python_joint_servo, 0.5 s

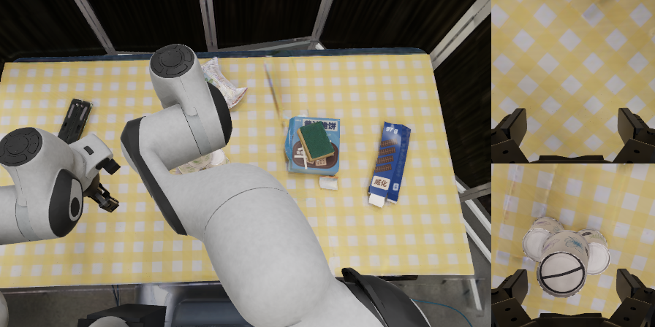R joints 37 12 -8 -116 3 128 -36, 512 46 207, 0 1 -100, 32 -95 -1, 76. L joints 21 -22 -20 -159 -11 138 6, 369 263 173, 0 0 -100, -66 -76 0, 76. Camera 209 -91 1012, 29 2 -96, 6 -100 0
right.servo_j([0.648, 0.214, -0.133, -2.018, 0.053, 2.237, -0.630])
right.gripper.move(0.076)
left.servo_j([0.359, -0.377, -0.346, -2.780, -0.192, 2.413, 0.107])
left.gripper.move(0.076)

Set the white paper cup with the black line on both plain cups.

right.servo_j([0.528, 0.034, -0.205, -2.173, 0.007, 2.205, -0.796])
